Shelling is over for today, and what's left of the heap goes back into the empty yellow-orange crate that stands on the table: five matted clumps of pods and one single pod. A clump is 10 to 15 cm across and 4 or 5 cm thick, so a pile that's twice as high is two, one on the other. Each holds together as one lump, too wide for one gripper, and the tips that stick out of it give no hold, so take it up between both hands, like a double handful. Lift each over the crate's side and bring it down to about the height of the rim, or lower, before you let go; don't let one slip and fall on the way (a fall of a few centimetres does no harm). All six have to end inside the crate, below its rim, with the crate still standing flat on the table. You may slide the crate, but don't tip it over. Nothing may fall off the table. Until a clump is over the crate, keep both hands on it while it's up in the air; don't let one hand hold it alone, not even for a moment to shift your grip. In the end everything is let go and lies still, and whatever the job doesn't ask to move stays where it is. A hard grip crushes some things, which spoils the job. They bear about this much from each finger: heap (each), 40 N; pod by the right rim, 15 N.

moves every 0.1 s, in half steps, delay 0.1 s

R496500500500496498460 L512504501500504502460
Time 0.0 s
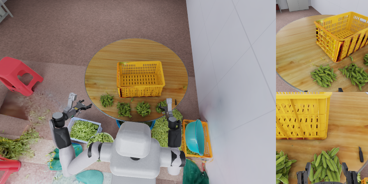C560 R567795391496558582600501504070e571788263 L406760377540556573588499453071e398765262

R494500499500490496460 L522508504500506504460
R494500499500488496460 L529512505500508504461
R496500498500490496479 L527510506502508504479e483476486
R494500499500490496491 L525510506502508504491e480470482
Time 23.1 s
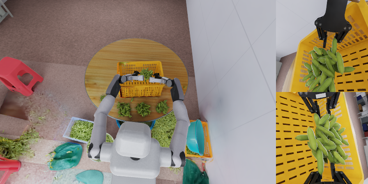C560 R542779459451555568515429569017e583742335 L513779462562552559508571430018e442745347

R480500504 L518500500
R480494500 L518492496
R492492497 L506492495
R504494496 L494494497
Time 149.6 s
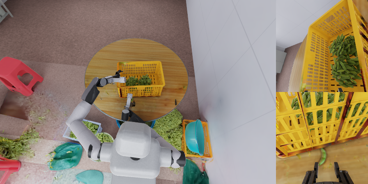C560 R493816410518562577597500478035e543779308 L473759444554554564510571431070e399739330

hold
hold
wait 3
R506512526
R511524553
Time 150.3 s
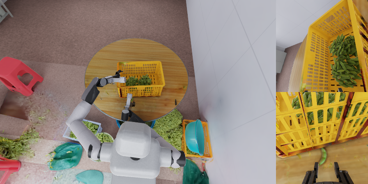C560 R493818411517562577597501478035e543777310 L473759444555554564510571431070e399739330

R515526551
R513520537
R506522518
R503520508
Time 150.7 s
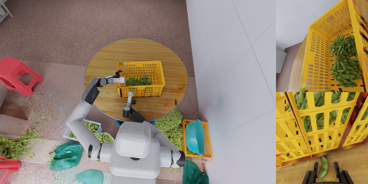C560 R494823419518562577597501477035e543774315 L473759444555554564510571431070e399739330

R502516502
R502512502
R500506500
hold
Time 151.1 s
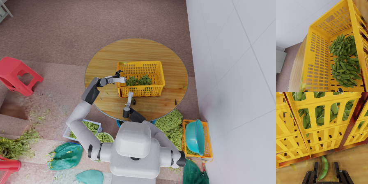C560 R494825419518561577597500477035e543773317 L473759444555554564510571431070e399739330

R502504500500500500495
R502504500500500500495
R502504498500500500494
R500502498500500500494
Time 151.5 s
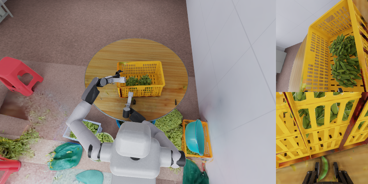C560 R494825419518561577597500477030e543773317 L473759444555554564510571431070e399739330

R502502500498500500494
R502502500498500500494
R500502500500500500494
R500502500500500500494
